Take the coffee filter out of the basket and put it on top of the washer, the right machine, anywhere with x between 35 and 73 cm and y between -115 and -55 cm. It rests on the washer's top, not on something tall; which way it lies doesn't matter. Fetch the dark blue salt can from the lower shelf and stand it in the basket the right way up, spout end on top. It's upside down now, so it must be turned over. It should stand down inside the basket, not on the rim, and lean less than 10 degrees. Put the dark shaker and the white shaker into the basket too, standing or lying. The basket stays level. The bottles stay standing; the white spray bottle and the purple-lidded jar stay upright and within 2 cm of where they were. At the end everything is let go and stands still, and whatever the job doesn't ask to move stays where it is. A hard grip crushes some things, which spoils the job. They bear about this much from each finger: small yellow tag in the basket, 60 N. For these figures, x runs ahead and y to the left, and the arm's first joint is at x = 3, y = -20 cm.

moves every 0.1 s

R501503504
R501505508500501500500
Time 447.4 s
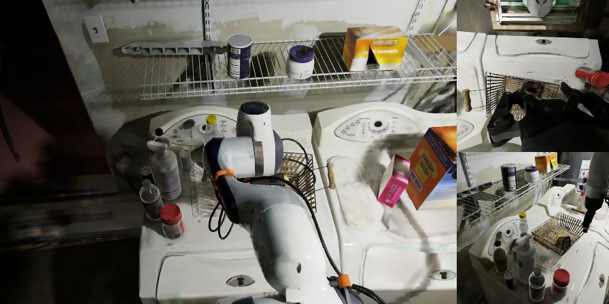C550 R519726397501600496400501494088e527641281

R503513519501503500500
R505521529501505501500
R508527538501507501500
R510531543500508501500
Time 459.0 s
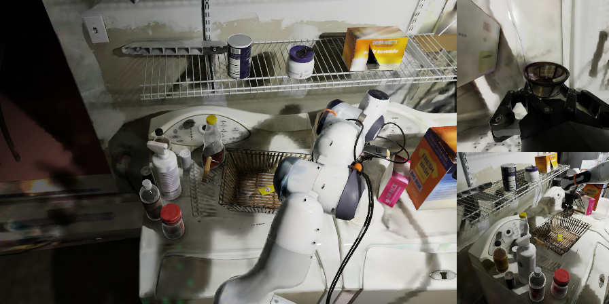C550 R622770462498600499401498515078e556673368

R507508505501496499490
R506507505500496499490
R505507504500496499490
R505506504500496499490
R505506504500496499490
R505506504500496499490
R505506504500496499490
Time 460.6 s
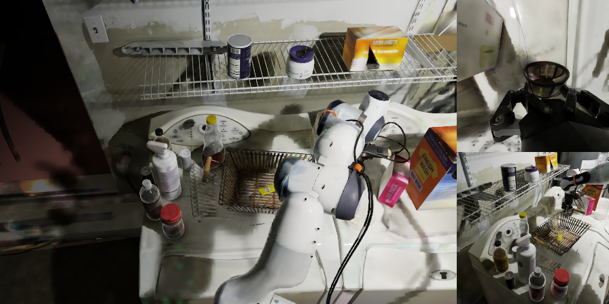C550 R623771464498600500401498512078e556675369

R501506500499500499510
R501506500499500499510
R501505500499500499506
hold
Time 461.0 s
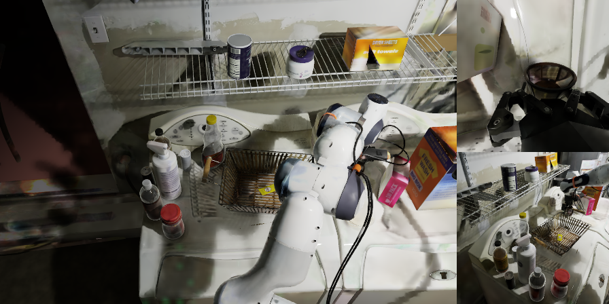C550 R624775463499600499401499512087e557676370

R498491501
R497488500
R497490498
R496493495
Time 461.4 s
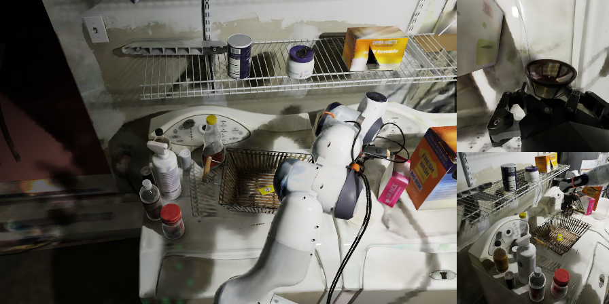C550 R624774465500600500401500511087e556677370

R496495494
R496496494
R497493495
R497491496
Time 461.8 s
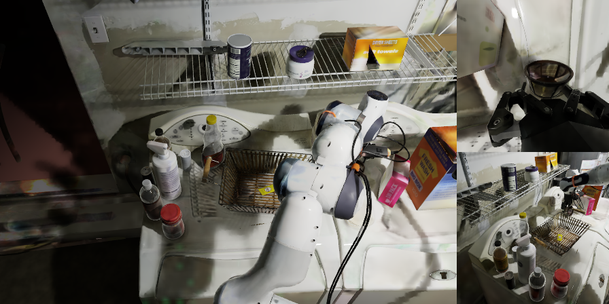C550 R624772464500600499401500511087e556676370

R498481497
R498472497
R495458499502500501500
R492448501504500501500
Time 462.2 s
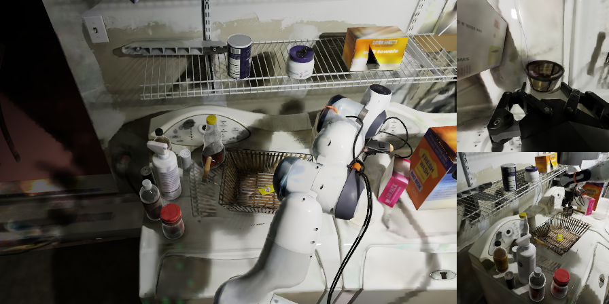C550 R623763464499600500401499511087e555672367

R483442505509499501500
R475440507513498502500
R461443509518496503500
R452446509521494503500
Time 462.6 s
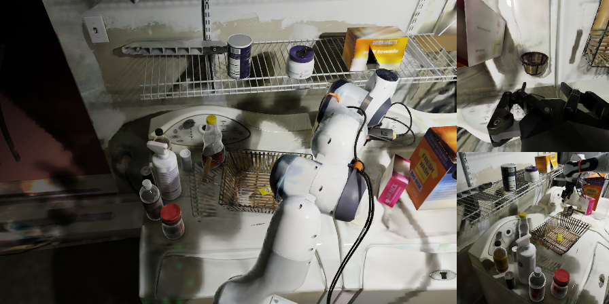C550 R619746468497599510401496510087e552664362

R446449508524493503500
R443450506525493502500
R441452505526493502500
R441453504526493502500
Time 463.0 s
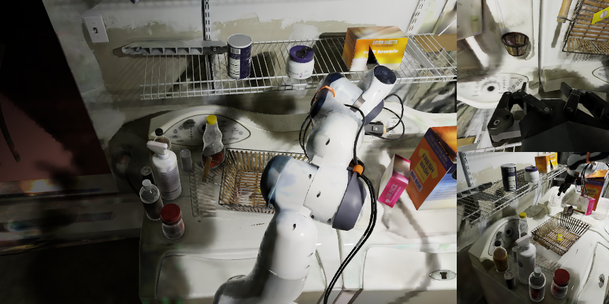C550 R602727475491592539401490501087e544650348

R439457505526494502500
R439460506526494501500
R444469506523495500500
R449475505520496499500
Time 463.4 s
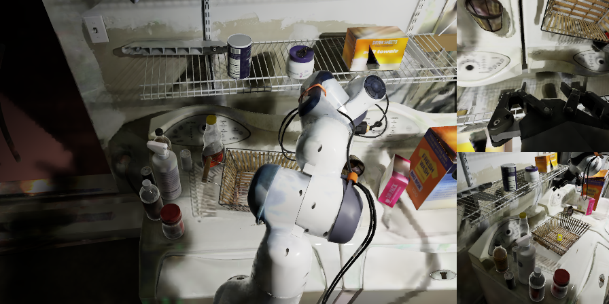C550 R584713479485578561401487492087e537643337

R454480505517496499500
R469488503512497499500
R471487504512498499500
R469485506513498499500
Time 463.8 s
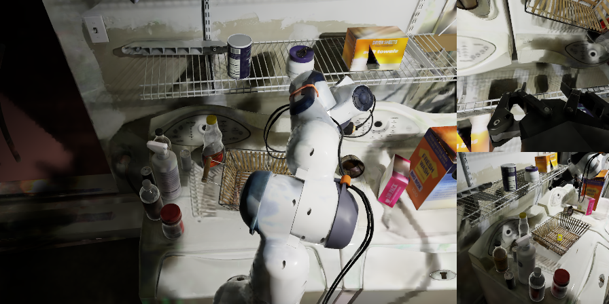C550 R573708482481568571402487487087e533641333

R463481509516497499500
R470486505512498498500
R469485504512498498500
R467484505513498499500
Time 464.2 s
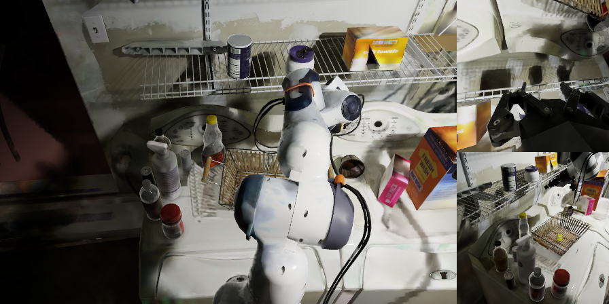C550 R562703485478557579403487482087e531640331

R462481507515498499500
R471487505511498498500
R470487505511498498500
R468486507512498499500
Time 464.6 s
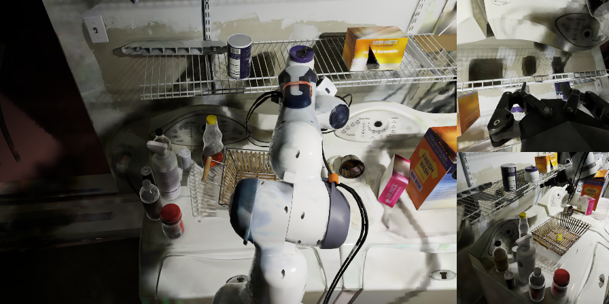C550 R552698488474544586403488477087e529639330

R463484509515498499500
R471488506511499498500
R470488508511499498500
R468487510512499499500
